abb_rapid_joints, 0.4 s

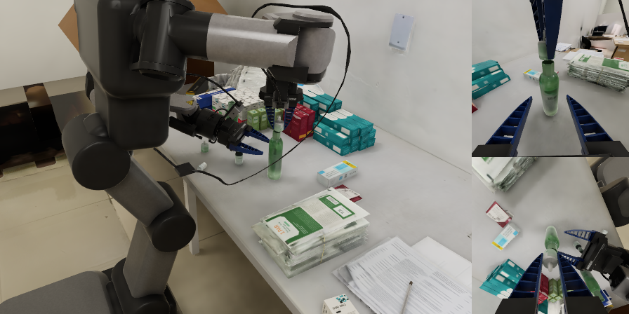R joints -77 -59 65 -110 97 -85 -74, 351 -138 190, 0 0 -100, -80 60 0, 28. L joints 5 13 -37 -100 -109 -16 -16, 321 -102 102, 58 -79 -22, -81 -59 0, 70. Camera -270 -960 708, 42 74 -53, 87 -50 0
T_ROB_R: MoveAbsJ [-76.6,-58.5,65.3,-110.5,96.8,-84.8,-73.9], vmax, fine, tool0;
T_ROB_R: g_MoveTo 28.2;
T_ROB_L: MoveAbsJ [5.0,13.4,-36.9,-99.8,-109.1,-16.2,-16.4], vmax, fine, tool0;
T_ROB_L: g_MoveTo 69.7;

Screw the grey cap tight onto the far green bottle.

T_ROB_R: MoveAbsJ [-82.0,-60.4,72.9,-110.3,94.0,-79.4,-73.8], vmax, fine, tool0;
T_ROB_R: g_MoveTo 0.0;
T_ROB_L: MoveAbsJ [-4.6,9.6,-40.3,-89.5,-111.1,-11.3,-21.1], vmax, fine, tool0;
T_ROB_L: g_MoveTo 70.4;
